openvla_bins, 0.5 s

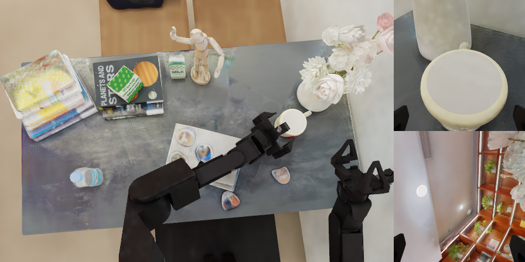R 405 56 707, -12 -87 -47, -12 -46 88, 99. L 278 -10 935, 76 -41 51, 54 83 -13, 99. Camera 1002, 0 -16 -99

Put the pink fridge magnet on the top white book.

128 128 128 128 128 128 255 113 167 116 117 107 149 224
